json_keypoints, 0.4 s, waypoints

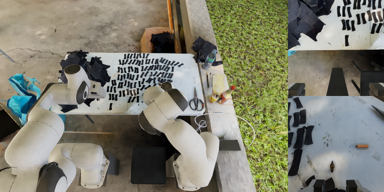R 504 -219 63, 35 -24 -91, -61 -79 -2, 27. L 325 305 306, -2 1 -100, 0 -100 -1, 78. Camera -100 -32 1159, 47 2 -89, 2 -100 -1
{"right": {"points": [462.1, -189.8, 171.4, 518.3, -200.4, 63.3, 489.9, -237.3, 62.2]}, "left": {"points": [327.7, 303.7, 425.6, 324.8, 256.6, 304.9, 324.9, 354.3, 306.4]}}

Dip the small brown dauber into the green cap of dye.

{"right": {"points": [480.5, -188.6, 151.7, 538.4, -207.0, 45.6, 508.2, -243.2, 45.9]}}
